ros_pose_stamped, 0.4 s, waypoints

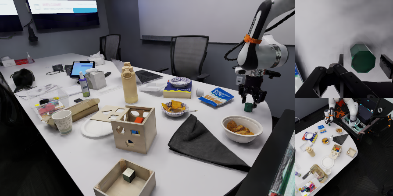R 295 -355 38, -1 -1 -100, -92 39 1, 62. Camera 68 550 483, 68 -60 -42, -68 -73 -8
pose: {position: {x: 0.2947, y: -0.3548, z: 0.0384}, orientation: {x: 0.552, y: -0.834, z: 0.001, w: 0.009}}
gripper: {position: 0.0623}

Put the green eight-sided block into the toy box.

pose: {position: {x: 0.2955, y: -0.3555, z: 0.0383}, orientation: {x: 0.547, y: -0.837, z: 0.007, w: 0.007}}
gripper: {position: 0.0625}
